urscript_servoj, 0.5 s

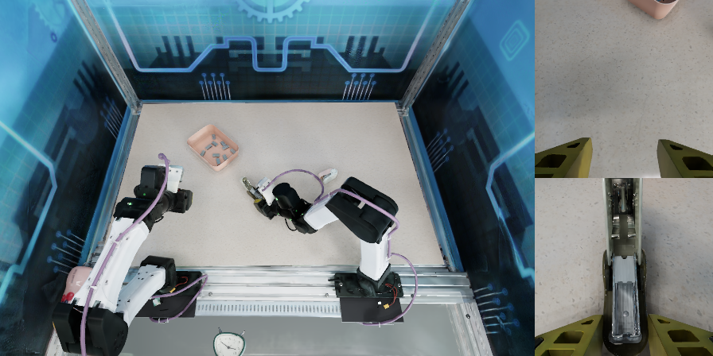R joints 49 110 37 38 0 -1, 287 28 12, 54 63 -56, 76 -65 0, 27. L joints -7 49 39 -45 0 -1, 233 275 136, 56 -7 -82, -12 -99 1, 42. Camera -169 -1 944, 50 1 -86, 1 -100 0
servoj([0.8522, 1.9202, 0.6472, 0.6717, 0.0036, -0.0128]) # right
rq_move(182) # right
servoj([-0.1262, 0.8479, 0.6853, -0.7916, 0.0069, -0.0119]) # left
rq_move(140) # left

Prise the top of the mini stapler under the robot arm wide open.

servoj([0.8519, 1.9253, 0.6457, 0.6798, -0.0053, -0.0191]) # right
rq_move(137) # right
servoj([-0.1264, 0.8491, 0.6853, -0.7858, 0.0069, -0.0119]) # left
rq_move(139) # left
